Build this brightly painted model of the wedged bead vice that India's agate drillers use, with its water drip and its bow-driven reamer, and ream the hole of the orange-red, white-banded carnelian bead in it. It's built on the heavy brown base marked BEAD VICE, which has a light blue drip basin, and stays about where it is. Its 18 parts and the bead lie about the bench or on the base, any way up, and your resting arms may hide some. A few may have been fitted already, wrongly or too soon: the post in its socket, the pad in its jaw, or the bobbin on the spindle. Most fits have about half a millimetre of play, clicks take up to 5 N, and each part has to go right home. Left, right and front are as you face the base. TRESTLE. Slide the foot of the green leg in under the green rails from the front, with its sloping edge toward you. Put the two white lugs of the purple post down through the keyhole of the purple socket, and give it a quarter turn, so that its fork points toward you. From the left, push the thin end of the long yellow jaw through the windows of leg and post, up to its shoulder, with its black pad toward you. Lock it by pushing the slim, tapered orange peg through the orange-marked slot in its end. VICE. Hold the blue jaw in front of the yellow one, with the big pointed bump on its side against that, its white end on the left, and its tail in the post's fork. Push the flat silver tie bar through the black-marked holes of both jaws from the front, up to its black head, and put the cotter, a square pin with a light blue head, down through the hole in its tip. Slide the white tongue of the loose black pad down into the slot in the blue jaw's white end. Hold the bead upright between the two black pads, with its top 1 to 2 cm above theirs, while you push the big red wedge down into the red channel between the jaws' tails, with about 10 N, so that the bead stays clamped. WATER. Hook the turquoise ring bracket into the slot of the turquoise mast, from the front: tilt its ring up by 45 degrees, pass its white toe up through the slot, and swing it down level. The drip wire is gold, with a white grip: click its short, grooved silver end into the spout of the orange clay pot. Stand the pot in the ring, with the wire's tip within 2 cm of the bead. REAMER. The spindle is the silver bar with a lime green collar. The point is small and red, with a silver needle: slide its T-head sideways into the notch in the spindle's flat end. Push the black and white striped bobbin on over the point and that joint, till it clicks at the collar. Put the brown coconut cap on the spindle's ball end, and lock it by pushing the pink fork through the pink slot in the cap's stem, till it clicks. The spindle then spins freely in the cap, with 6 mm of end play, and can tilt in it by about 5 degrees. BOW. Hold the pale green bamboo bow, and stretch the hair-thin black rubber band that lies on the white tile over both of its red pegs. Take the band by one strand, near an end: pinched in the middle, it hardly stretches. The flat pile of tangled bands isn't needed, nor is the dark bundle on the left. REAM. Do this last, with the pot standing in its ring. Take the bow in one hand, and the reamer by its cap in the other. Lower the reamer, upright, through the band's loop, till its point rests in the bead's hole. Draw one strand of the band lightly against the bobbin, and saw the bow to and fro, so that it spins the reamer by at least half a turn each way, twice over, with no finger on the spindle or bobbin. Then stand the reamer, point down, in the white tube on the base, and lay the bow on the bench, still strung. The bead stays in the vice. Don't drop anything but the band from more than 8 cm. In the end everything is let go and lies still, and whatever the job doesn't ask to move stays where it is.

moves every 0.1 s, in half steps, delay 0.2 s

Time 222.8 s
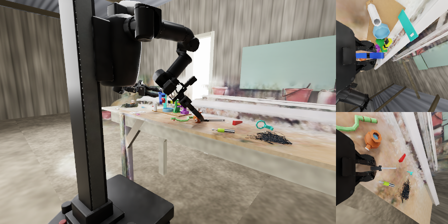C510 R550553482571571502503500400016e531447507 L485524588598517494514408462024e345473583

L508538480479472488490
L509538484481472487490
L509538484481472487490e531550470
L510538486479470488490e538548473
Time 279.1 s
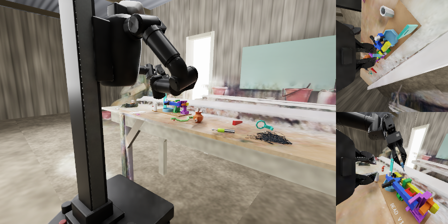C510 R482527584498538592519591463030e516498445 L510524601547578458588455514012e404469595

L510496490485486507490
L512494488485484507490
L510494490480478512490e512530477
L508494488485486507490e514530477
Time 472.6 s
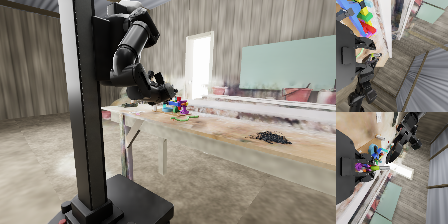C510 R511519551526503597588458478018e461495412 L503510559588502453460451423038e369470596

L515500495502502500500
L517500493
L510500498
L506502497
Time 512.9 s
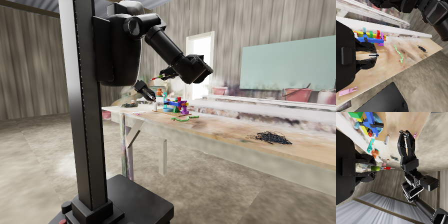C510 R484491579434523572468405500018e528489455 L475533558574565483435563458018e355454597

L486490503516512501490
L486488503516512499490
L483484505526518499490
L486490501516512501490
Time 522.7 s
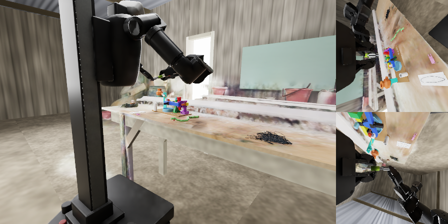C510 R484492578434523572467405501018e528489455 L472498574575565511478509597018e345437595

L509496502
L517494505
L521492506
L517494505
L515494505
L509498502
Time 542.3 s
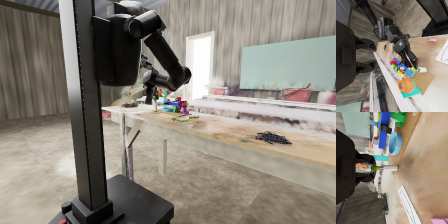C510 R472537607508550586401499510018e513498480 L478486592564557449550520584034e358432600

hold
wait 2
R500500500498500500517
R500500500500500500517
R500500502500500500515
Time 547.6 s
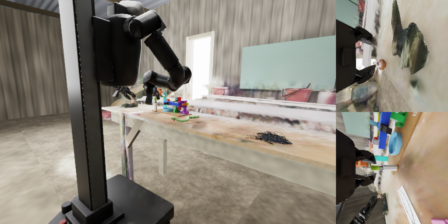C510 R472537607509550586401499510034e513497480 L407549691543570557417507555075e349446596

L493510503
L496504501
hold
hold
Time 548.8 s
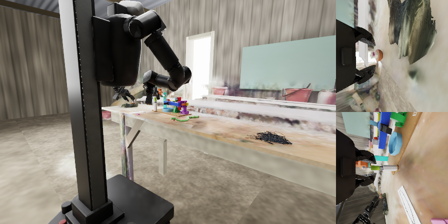C510 R472538607509550586401499510034e513497480 L402554697536570561414501550075e356449598

L502512510500504500500
L506510509
L501506508
L503504506
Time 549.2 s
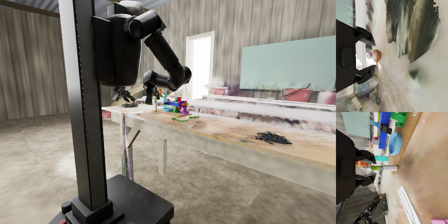C510 R472538607509550586401499510034e513497480 L403557699538571559416501554075e359452599

L505504507
L508506509
L508506509
L505504507
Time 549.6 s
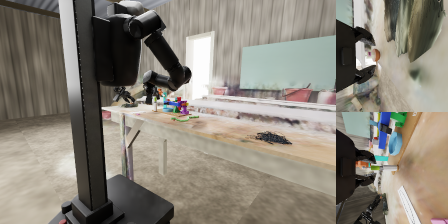C510 R472538607509550586401499510034e513497480 L403558700538571559416501554075e362454600

L503500504
L500498502
L502496502
L502496502
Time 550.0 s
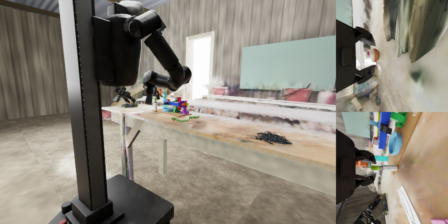C510 R472538607509550586401499510034e513497480 L404559700538571559416500554075e363455600

L500496502
L500498502
L500498502
hold
hold
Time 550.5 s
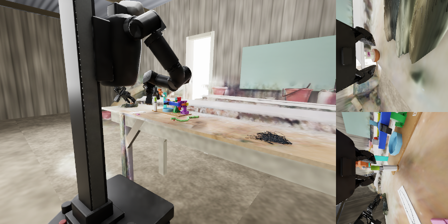C510 R472538607509550586401499510034e513497480 L404559701539571559416501554075e363455600

L500500500500500500464
L500500500500500502464
L500500500500500502472
L500500500500500500486
L498502498500500500486
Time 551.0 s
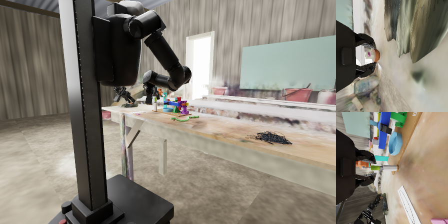C510 R472538607509550586401499510034e513497480 L404559701538571560416500554054e363455600

L498502498500500500486
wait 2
L500482500
L500464500
L501452504
L502452502
L502470502
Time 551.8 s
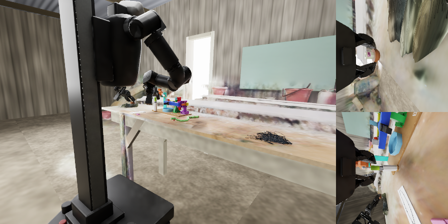C510 R472538607509550586401499510034e513497480 L404555701538571560416500554054e361452600

L500488502
hold
hold
hold
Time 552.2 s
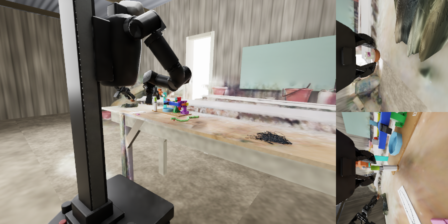C510 R472538607509550586401499510034e513497480 L404550701538570560416500554054e358448600

hold
R500500500500500500540
R500500500500500500540
R500500500500500500532
R500500500500500500513
hold
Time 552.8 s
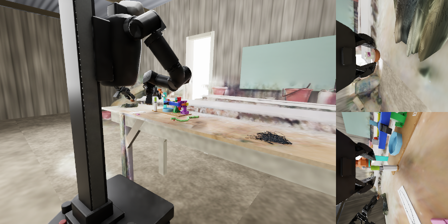C510 R472538607509550586401499510067e513497480 L404550701538571560416500554054e358448600

hold
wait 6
R500494498498500502500e502498502
R497480494497502507500e504496501
R496456491496504513500e509494502
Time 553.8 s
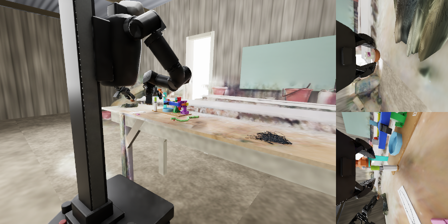C510 R472538607508550586401499510075e513497480 L404550701538571560416500554054e358448600

R491434485495504517500e513490502
R485418476495504519500e517488503
R478406468495500519500e519486503
R472400456495494517500e520486500
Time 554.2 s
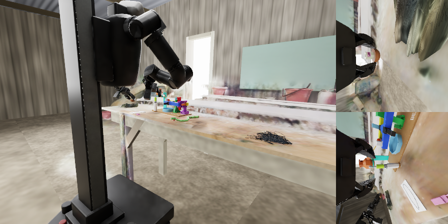C510 R470529603505555583401489513075e515496480 L404550701538571560416500554054e358448600

R470394451497490515500e520484500
R469398445498488513500e520484500
R473408444500486508500e518486499
R478424447499486504500e514488499
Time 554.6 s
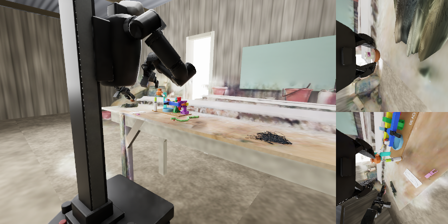C510 R463511593494559580403477509075e519493480 L404550701538571560416500554054e358448600

R484442458500490502500e510490500
R491464475502494500500e508494499
R498484490e504498497
R502494500
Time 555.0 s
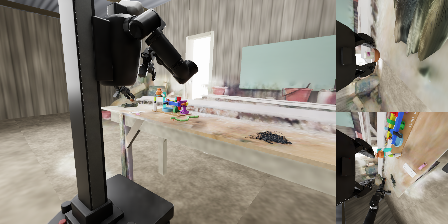C510 R458498583485560578404474501075e522491480 L404550701538571560416500554054e358448600

hold
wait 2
L498496502500498498490e500498500
L493488505499494494490e493496497
L485478509500486490490e483490495
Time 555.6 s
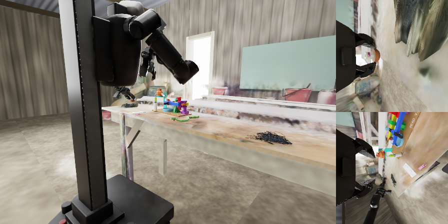C510 R458497582484560578403474501075e522491480 L404550701538571560416500554054e357448599

L476466511499476484490e472486491
L468458512498470478490e465482486
L459454510495464474490e458482481
L452456505493460471490e451482477
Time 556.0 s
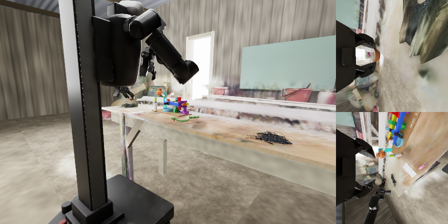C510 R458496582484560579403474501075e522491480 L400545702536568564410509542054e353446598

L450458495491456465490e448484471
L448466485487452462490e443488466
L451478468480450459490e442494460
L461484456475448456490e441500454
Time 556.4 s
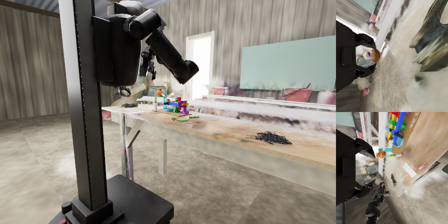C510 R458496582484560579403474501075e522491480 L390537702530565570406532511054e343443593

L477496441471450453490e442508452
L499504427466452449490e448516449
L520510411462456448490e451524446
L550514395458462447490e455538443
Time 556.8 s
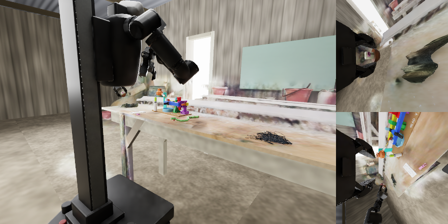C510 R458496582484560579403474501075e522491480 L382536692526570566425558468054e332444584

L580514383453468444490e463548444
L603500379452476442490e472550448
L619486376453484444490e481554451
L631470372453492446490e488556456
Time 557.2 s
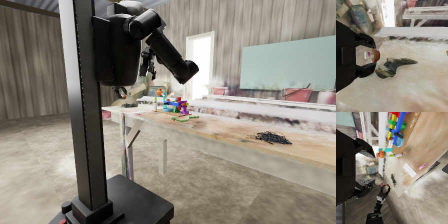C510 R458496582484560579403474501075e522491480 L393539669539578549463562431054e324451573

L637452373453498446490e497556460
L634436377458502449490e502556465
L623428385463506454490e506552468
L608422394468510459490e510548476
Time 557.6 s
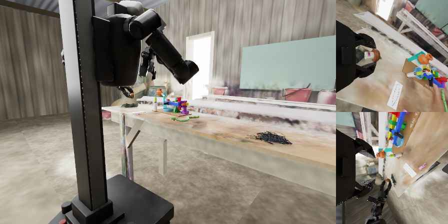C510 R458496582484560579403474501075e522491480 L420533642567570525488542410054e321462564

L589426410473512466490e510542480
L570434426478510471490e512534486
L549448446486508478490e508524490
L527470469492504489490e505514495
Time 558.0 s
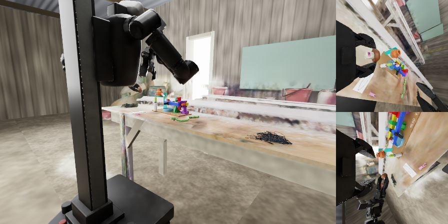C510 R458496582484560579403474501075e522491480 L441518621585553505491524403054e323471559

L510488490e502506498
hold
hold
hold
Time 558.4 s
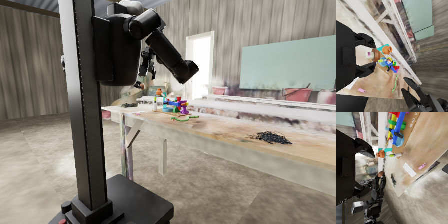C510 R458496582484560579403474501075e522491480 L446512615589546500490519402054e324474557

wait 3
L500500498499502496490e501504496
L504498491494502489490e506518487
L509494484490502479490e511534473
L516488475486504468490e519550462
L519486470484504458490e528562452
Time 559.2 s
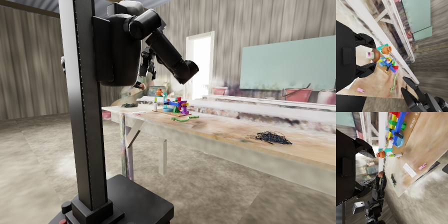C510 R458496582484560579403474501075e522491480 L446512614591542498490517402054e325477555

L520482464485502452490e539570446
L521480457486502448490e550574440
L522476453488504445490e562574442
L525474449492502445490e571570444
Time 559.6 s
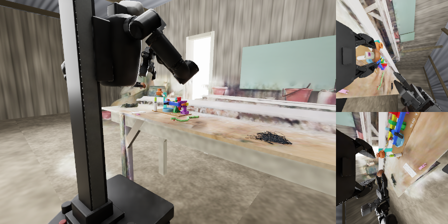C510 R458496582484560579403474501075e522491480 L450508607599512492491510401054e332489546

L527474446496500446490e576562447
L526478444497500452490e578552451
L525480449498500458490e573542458
L522480453502498465490e565532466
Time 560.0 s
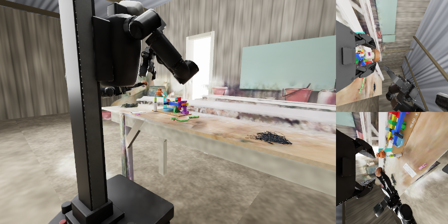C510 R458496582484560579403474501075e522491480 L455502596596473490492509401054e345502535

L517486462501498473490e550522474
L512492475501498484490e532512486
L506498491e513504495
hold
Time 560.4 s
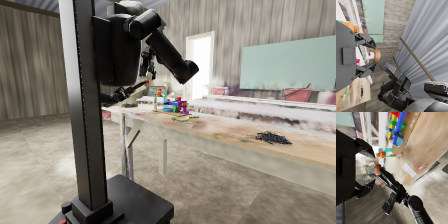C510 R458496582484560579403474501075e522491480 L459498587587452491495511401054e356508528

hold
hold
hold
hold
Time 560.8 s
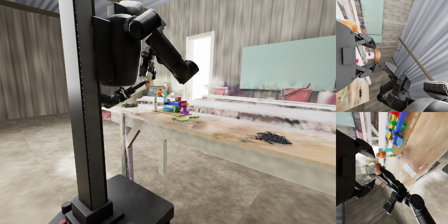C510 R458496582484560579403474501075e522491480 L459498587586451491496511401054e358508528

hold
R497504505
R496506509
R494510511
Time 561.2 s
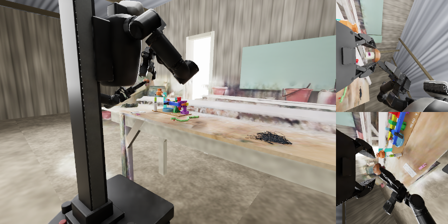C510 R458496582485560579403474501075e522491480 L459498587586451491496511401054e358508528

R496510509
R495510507
R497508507
R497508507
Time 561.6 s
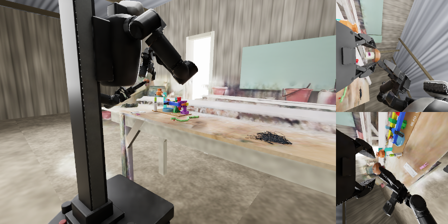C510 R458497584485560579403474501075e521491481 L459498586586451491496512401054e358508528

R497508507
R495508507
R497508507
R497508507
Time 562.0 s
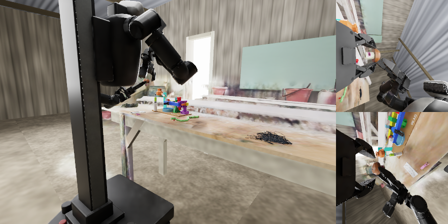C510 R457498586485560579403474501075e520491482 L459498586586451491496512401054e358508528

R497508507
R497508507
R497508507
R497508507
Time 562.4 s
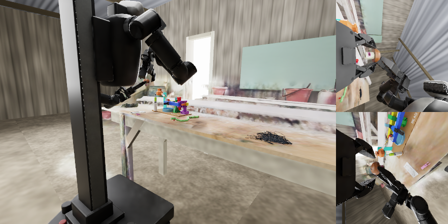C510 R457500587485560579403474501075e519492483 L459498586586451491496512401054e358508528

R497508507
R499506504
R498504502
hold
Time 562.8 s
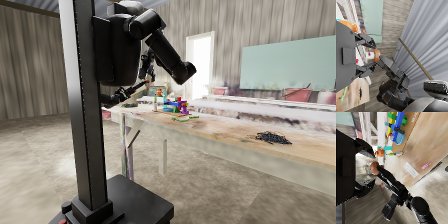C510 R457501588485560579403474501075e519492483 L459498586586451491496512401054e358508528

hold
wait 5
R500500500500500502464
R500500500500500502464
R504502499500500500471
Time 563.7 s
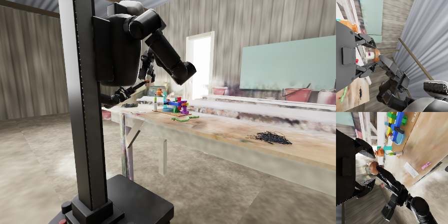C510 R456501588484560579403474500072e519492483 L459498586586451491496512401054e358508528

R500500498500500502486
R500500498500500502486
R500500500500500500486
hold
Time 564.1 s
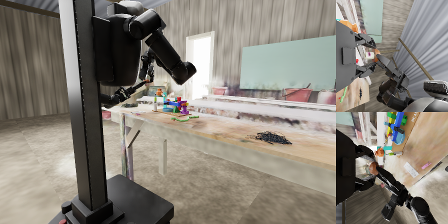C510 R457501588484560579404474500054e519492483 L459498587586451491496512401054e358508528

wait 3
L500500500500500500520
L500500500500500500520
L500500500500500500517
L500500500500500500507
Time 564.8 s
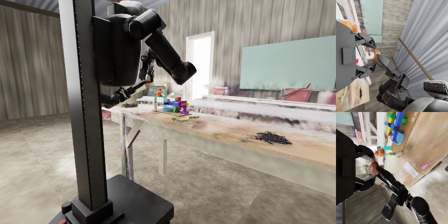C510 R456501588484560579404474500054e519492483 L459498586586450491496512401061e358508528

hold
hold
hold
hold
